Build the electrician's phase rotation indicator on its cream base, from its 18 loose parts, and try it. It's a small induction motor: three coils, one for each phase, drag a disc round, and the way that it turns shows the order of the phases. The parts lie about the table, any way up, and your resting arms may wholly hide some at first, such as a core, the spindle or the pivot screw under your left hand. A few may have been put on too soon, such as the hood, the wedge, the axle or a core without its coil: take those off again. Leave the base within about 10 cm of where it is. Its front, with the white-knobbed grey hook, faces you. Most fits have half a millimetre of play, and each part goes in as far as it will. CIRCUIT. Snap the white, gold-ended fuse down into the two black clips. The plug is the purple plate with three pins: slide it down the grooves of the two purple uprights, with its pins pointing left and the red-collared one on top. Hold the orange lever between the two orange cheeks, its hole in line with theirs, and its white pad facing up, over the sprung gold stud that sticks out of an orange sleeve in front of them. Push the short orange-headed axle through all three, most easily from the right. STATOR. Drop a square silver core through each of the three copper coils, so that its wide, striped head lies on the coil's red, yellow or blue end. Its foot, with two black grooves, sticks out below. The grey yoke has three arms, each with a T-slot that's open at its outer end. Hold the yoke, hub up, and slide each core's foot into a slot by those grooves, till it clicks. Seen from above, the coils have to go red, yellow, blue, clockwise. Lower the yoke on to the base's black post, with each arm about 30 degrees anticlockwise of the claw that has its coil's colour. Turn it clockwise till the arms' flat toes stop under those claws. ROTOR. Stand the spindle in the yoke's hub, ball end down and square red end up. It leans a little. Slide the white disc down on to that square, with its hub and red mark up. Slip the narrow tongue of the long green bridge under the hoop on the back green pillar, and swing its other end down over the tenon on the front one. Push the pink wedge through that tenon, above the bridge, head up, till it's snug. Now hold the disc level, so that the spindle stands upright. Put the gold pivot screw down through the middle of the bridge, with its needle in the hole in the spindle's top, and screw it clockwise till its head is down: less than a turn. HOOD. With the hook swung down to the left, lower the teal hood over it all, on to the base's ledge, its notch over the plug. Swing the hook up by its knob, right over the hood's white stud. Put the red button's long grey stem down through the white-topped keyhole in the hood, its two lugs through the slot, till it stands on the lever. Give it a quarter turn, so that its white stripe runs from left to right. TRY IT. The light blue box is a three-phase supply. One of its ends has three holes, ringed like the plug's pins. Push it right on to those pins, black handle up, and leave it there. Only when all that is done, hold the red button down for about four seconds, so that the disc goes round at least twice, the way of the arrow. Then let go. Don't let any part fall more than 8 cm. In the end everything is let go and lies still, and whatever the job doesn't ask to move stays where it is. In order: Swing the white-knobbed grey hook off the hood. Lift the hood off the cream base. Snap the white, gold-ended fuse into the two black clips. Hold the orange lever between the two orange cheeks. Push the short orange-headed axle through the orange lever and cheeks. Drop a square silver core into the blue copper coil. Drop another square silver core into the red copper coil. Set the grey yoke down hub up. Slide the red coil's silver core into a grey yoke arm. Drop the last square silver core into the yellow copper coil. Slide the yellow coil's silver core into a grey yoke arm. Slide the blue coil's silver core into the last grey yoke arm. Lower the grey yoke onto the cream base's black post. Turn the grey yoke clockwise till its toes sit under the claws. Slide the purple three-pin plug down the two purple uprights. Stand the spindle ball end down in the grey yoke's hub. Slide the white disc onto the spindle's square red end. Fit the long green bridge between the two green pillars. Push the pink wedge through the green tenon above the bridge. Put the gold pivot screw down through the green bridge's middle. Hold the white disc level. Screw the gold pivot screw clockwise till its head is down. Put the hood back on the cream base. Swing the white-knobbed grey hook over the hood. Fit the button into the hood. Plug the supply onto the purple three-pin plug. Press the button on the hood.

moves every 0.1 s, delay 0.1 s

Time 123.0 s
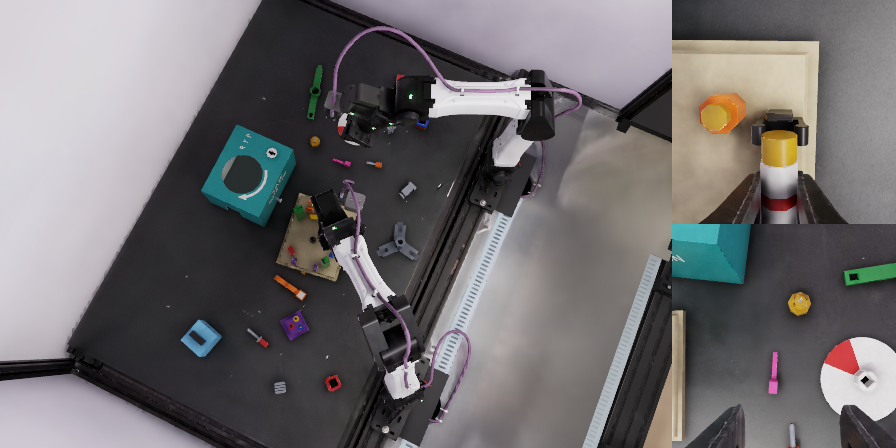C578 R509798368454588515529500596039 L508836316508596527596500471013

L500514499
L500514499
L500514499
L500514499
L500514499
L500514499
L500514499
L500509500499500500490
L500504501
L501503502
L501501503
L501501503
L501500503
L500500504
L500500504
L500500504
L500501504
L500501504
L500501504
L500501504
L501503503
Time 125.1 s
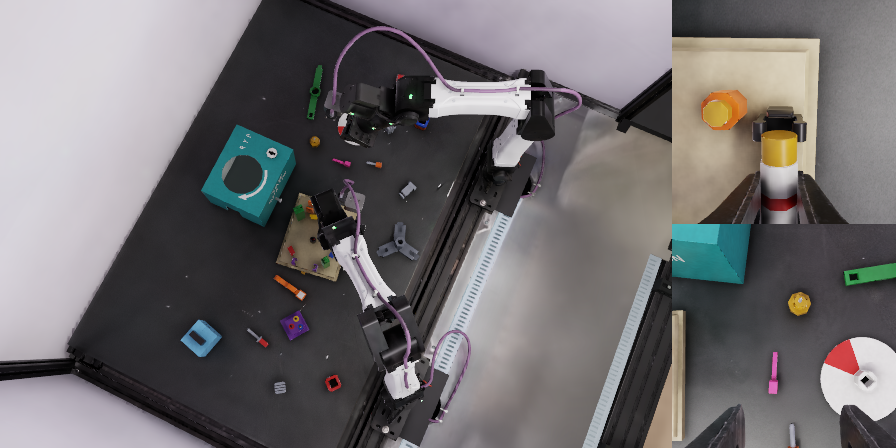C578 R509798368454588515529500596039 L507835316508596526596500471014

L500503504
L500502504
L500502504
L500502504
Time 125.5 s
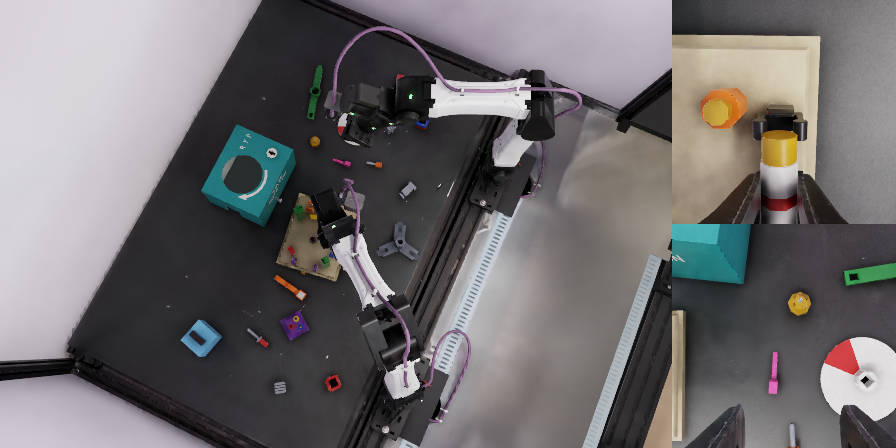C578 R509798368454588515529500596039 L507835316508596525596500471014

L500502503
L500502504
L500502503
L500502503
L500500502502500500490
L500498501
L502498502502501501490
L503498503
L503498504
L503499504
L502499502
hold
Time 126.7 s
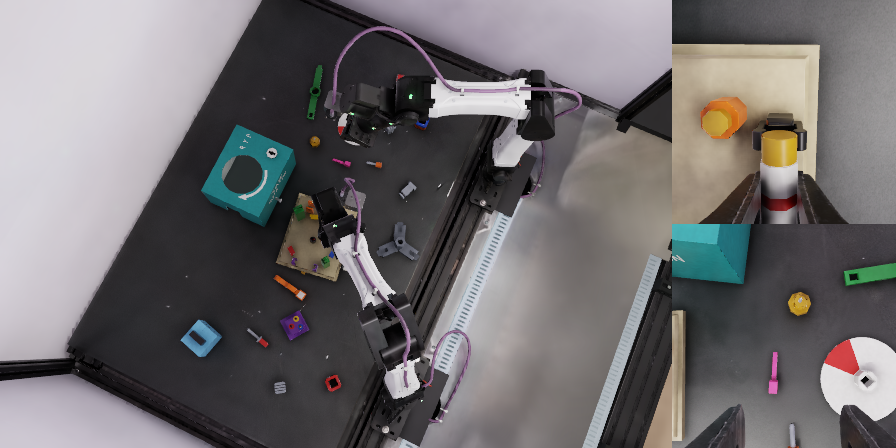C578 R509798368454588515529500596039 L508836317508596526596500470014

hold
hold
hold
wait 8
L500500497
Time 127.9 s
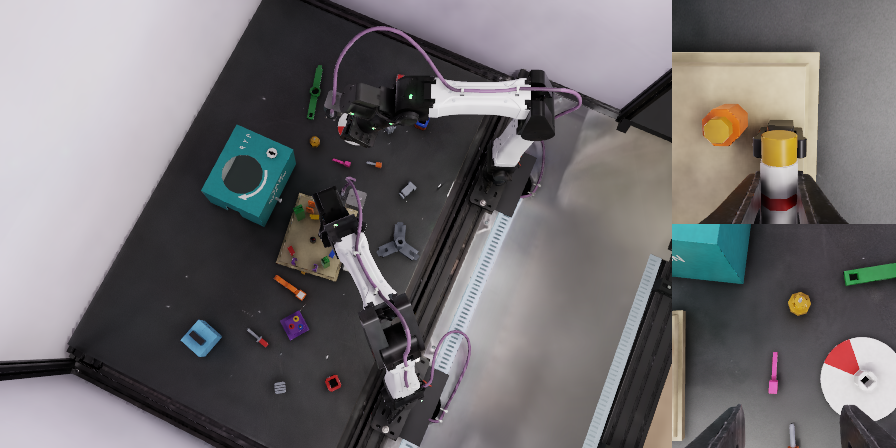C578 R509798368454588515529500596039 L508835318507596528595502470014

L500500495
L500500494
L500500495
L500500495
L501500495
L501500495
L501500495
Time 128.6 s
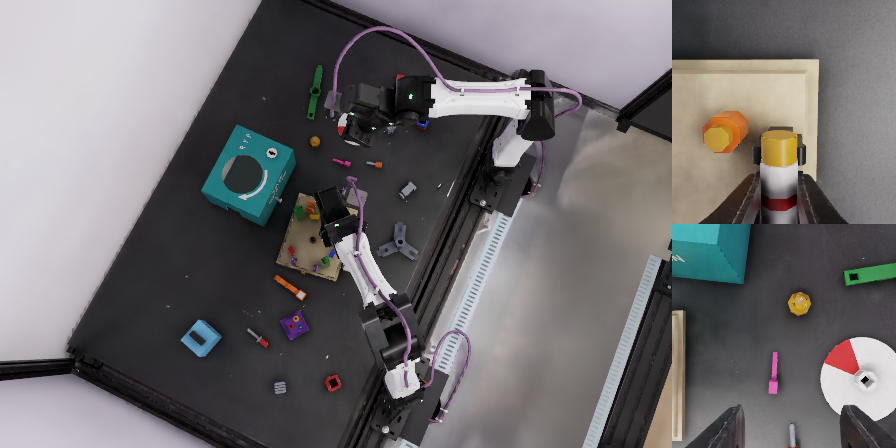C578 R509798368454588515529500596039 L508835319507596528595502470014

L501500495
L500498495498499498490
L499497494497498496490
L498495494498498497490
L498494494498498497490
